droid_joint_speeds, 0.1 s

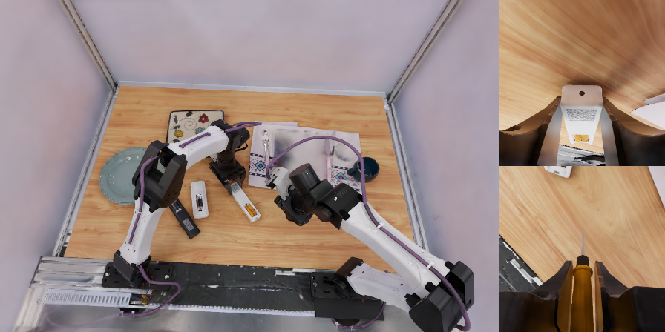R joints 42 65 52 -49 -8 -12, 173 -135 135, 26 40 -88, 82 -57 -2, 17. L joints -35 130 101 -67 5 -72, 299 42 17, -14 -1 -99, 61 -79 -8, 35. Camera -106 -17 937, 47 1 -88, 4 -100 1

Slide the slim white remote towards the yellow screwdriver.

[0.04, 0.18, 0.05, 0.09, 0.02, 0.04, 1.00, -0.15, -0.18, -0.32, 0.22, 0.04, -0.60, 0.74]
